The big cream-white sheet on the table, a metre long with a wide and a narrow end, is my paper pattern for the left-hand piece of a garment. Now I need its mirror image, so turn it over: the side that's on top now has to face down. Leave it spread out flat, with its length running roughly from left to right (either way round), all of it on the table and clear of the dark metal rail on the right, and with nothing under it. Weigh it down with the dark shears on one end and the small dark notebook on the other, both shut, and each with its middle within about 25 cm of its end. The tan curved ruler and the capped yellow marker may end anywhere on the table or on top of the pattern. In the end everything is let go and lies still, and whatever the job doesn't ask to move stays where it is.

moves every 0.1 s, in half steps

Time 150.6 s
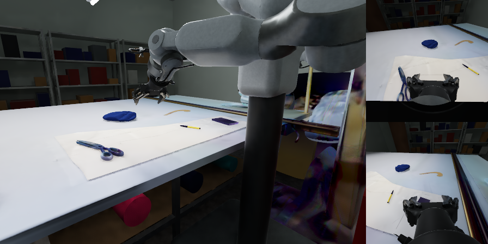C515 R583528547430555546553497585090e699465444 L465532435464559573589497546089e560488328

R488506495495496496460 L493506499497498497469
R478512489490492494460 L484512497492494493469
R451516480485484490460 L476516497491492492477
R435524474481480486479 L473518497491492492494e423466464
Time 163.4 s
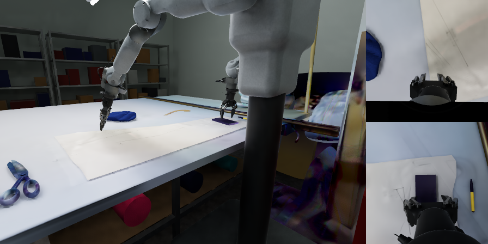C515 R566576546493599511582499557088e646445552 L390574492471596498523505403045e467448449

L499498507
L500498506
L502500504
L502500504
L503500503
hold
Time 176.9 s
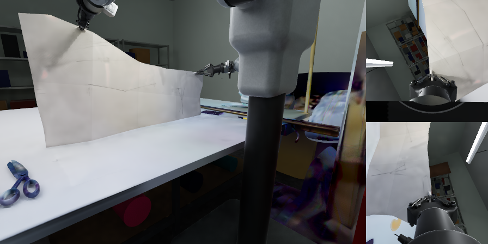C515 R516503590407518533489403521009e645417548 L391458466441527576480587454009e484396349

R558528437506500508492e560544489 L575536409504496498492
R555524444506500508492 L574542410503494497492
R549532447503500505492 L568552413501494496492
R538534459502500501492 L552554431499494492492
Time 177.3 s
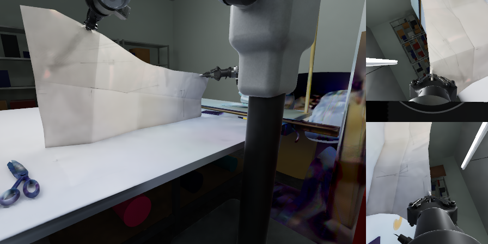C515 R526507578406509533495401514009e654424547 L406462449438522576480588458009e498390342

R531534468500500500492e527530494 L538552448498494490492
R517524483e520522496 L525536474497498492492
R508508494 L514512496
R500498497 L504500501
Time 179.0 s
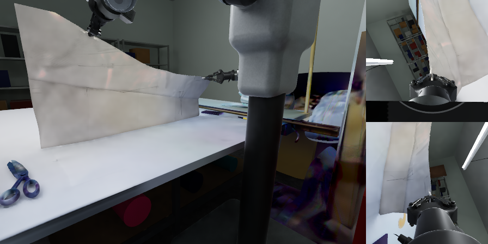C515 R530511575406510533494401514009e657427546 L410468444438526574484588456009e501389341

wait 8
R508504494497500500492 L511506488501496498492
R515510486 L522512474501494498492
R528520471495500496492 L542528452501492496492
R537526461497498495492e551518473 L555538437502488494492
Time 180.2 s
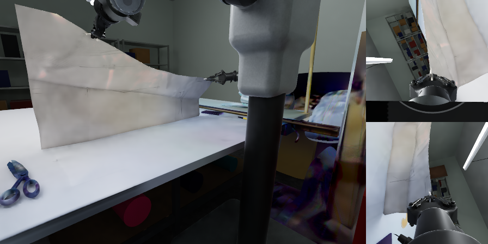C515 R533514570406512531493402516009e660428545 L415472437435526572488589456009e504387341

R542532455497498495492e559526469 L565550426502486494492
R545534457 L570554426504486493492
R545542457497500497492 L568564426504486493492
R545550457 L564572431505488491492
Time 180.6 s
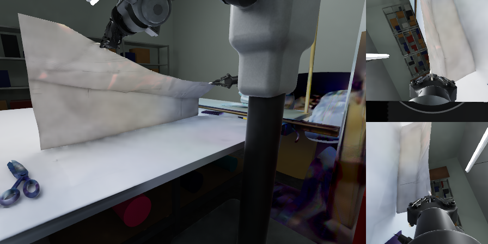C515 R540519562406514530491402517009e667432541 L427481425430526567494591458009e508385340

R543560460497498495492e529534483 L557582433505488488492
R541566462495498493492e534540479 L553588437502486489492
R539564471495500493492 L550594440502486486492
R538566472495502493492 L547598443503488484492
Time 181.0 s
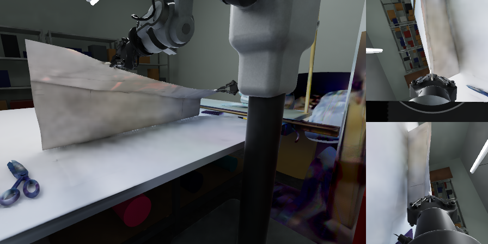C515 R548531553406517528488403519009e671439539 L440500412427530561506592462009e500394338

R534568471497500492492 L540598445502488486492
R533574468498498490492 L536602444500488484492
R531574471499496492492 L532600448503488484492
R527576473498496493492 L529600451505490486492
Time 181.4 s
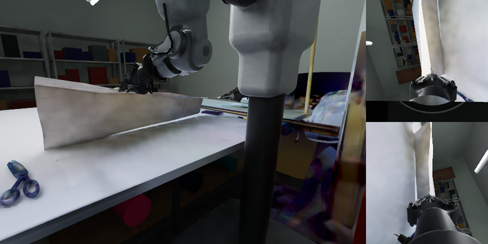C515 R554542548406520527485403520009e664443544 L448519403427537557520592467009e489408336

R524574476498498493492 L524600457503492487492
R522574474501498493492 L520602462503492487492
R521570479502498494492 L514598469505492486492
R519570482502498494492 L510598474506494487492
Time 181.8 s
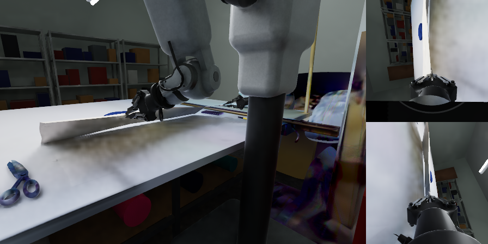C515 R557554545406522527483403519009e655451548 L454540398428542555533591473009e480426337

R515564486e478548504 L503592479506496490492
R511560491504498495492e484546500 L502592480506496490492
R510552495 L496586483508496491492
R508550497 L496586483508498491492
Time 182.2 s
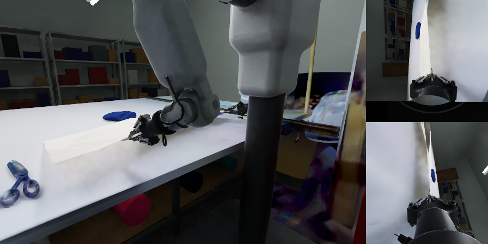C515 R559563543406522527482403517009e651459549 L455555397430544556541589481009e474441340

R504540498502500494492 L495568485507498492492
R503532500501500493492e505514494 L493552486502500494492
R502518501e511506494 L492526488
R506508505 L492510488
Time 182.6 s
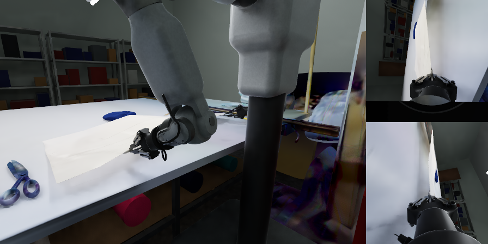C515 R558568543407524526480404517009e650462548 L456566396433545558546588485009e471449343

R509508505 L492502491
R508506507 L494502492
R506506505 L494500492
R505504504 L494500492
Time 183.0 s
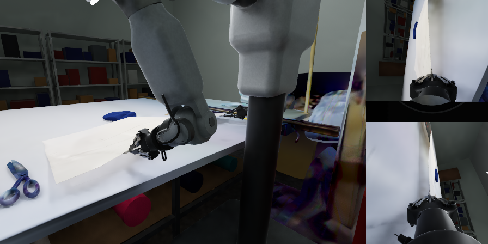C515 R559569543407525526479404517009e650463548 L455566396433545558546588484009e471449343

R503504503 L495500493
L497500495
hold
hold
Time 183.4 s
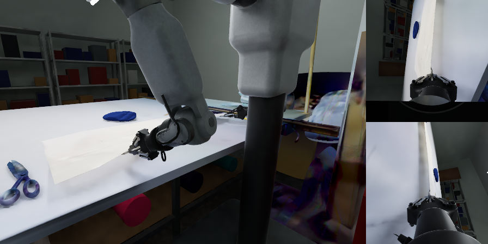C515 R559569543407525527479404517009e650463548 L455566395432546558545588484009e471449343

hold
hold
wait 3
R505502497497498497492 L501504493501498498492
R509506492494498492492 L506508487
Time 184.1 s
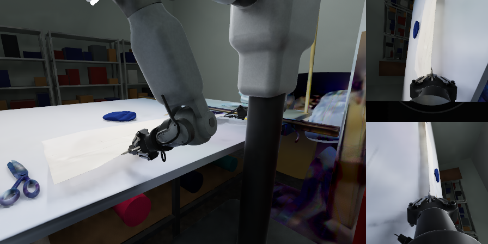C515 R560570542407527525477404518009e651462548 L455566394432545558545588485009e471449343

R515506489491500489492 L512516481500500494492
R516504488491500489492 L516522479501500493492
R514504491483500480530 L513518482494500479530
R511502496474502472530 L510514485486500464530
